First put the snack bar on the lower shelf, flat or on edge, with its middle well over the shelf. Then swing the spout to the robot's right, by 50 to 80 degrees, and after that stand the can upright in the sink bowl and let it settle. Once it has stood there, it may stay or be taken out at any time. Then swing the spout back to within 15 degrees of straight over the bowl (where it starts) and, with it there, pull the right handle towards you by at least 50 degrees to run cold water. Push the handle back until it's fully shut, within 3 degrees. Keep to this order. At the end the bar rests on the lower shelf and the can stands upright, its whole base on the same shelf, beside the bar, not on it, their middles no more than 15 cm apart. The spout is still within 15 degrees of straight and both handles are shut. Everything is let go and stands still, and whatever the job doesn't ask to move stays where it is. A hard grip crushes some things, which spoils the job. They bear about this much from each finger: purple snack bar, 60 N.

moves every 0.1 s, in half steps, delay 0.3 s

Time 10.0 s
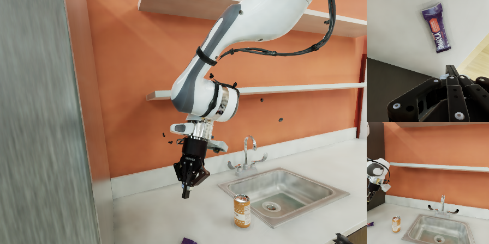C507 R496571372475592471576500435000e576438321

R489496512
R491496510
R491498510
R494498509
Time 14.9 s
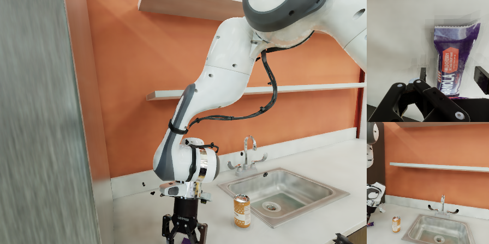C507 R490615366484593465591500459069e550460343

hold
R500500498500500498460
R500500498500500498460
R500500498500500498460
R500500498500500498460
R500500498500500498460
R502500499500500498461
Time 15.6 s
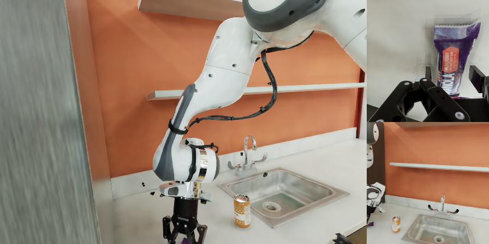C507 R490615366484593465591500459053e550460343

R502500499500502498465
R502500500500502498465
R502500500500502498465
hold
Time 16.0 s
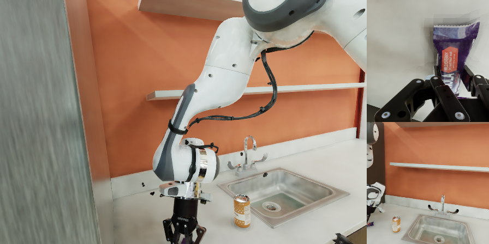C507 R490615366484593465591500459034e550460343

hold
hold
hold
R504472501
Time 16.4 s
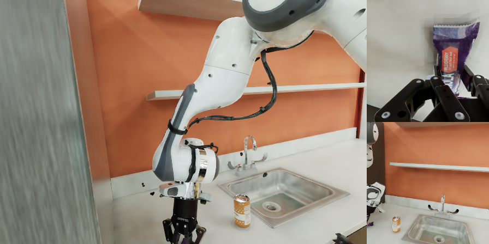C507 R490615365485593465591500459034e550460342

R504446501
R508404502500506500490
R512368501498512501490
R520340501498520501490
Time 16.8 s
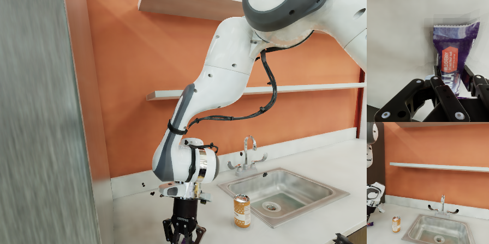C507 R490615366485593466591499458034e551459342

R531326500498526501490
R538324504498534501490
R544326507498540501490
R546342514498544500490
